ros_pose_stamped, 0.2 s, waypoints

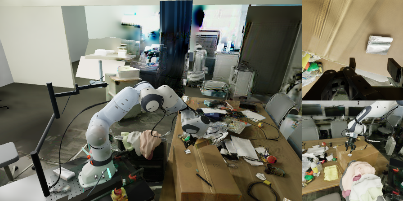R 654 -72 306, 7 39 -92, -99 10 -3, 56. Camera -205 -900 1215, 48 78 -41, 85 -52 0
pose: {position: {x: 0.6539, y: -0.0723, z: 0.3057}, orientation: {x: -0.658, y: 0.725, z: 0.123, w: 0.160}}
gripper: {position: 0.0557}

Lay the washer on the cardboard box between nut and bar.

pose: {position: {x: 0.6376, y: -0.0691, z: 0.3288}, orientation: {x: -0.653, y: 0.729, z: 0.138, w: 0.150}}
gripper: {position: 0.0561}
